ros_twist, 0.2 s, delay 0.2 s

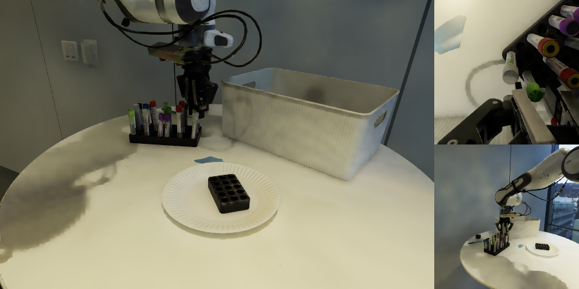R 608 -23 81, 0 0 -100, 41 91 0, 30. Camera -57 -355 346, 83 34 -44, 39 -92 3

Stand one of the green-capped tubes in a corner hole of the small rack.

twist: {linear: {x: -0.002, y: 0.000, z: 0.001}, angular: {x: 0.00, y: 0.00, z: 0.00}}
gripper: {position: 0.030}
